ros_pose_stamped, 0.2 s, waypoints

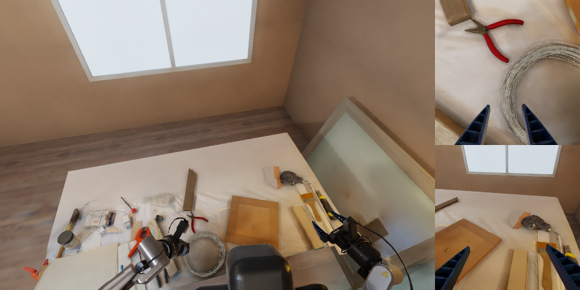R 343 -418 215, 90 36 -26, 37 -93 1, 101. L 342 217 78, 47 -27 -84, -49 -87 0, 40. Camera -73 72 1172, 69 -4 -72, -8 -100 -2
right_pose: {position: {x: 0.3427, y: -0.4180, z: 0.2154}, orientation: {x: -0.777, y: -0.153, z: -0.600, w: 0.112}}
right_gripper: {position: 0.1010}
left_pose: {position: {x: 0.3418, y: 0.2169, z: 0.0780}, orientation: {x: 0.927, y: -0.244, z: 0.275, w: 0.073}}
left_gripper: {position: 0.0398}

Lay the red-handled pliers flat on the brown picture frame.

left_pose: {position: {x: 0.3418, y: 0.2173, z: 0.0782}, orientation: {x: 0.927, y: -0.246, z: 0.275, w: 0.071}}
left_gripper: {position: 0.0395}
